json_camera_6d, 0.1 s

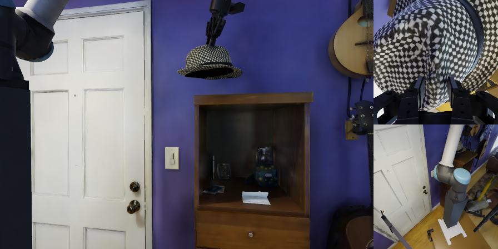R 95 -327 779, -23 92 31, 27 37 -89, 28. Camera -93, 0 -100 -1
{"arm": {"position": [0.095, -0.327, 0.779], "rotation": [0.934, 0.124, 0.337, 0.271, 0.372, -0.888], "gripper": 0.028}}

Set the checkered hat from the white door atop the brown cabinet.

{"arm": {"position": [0.164, -0.320, 0.763], "rotation": [0.934, 0.129, 0.332, 0.264, 0.374, -0.889], "gripper": 0.012}}
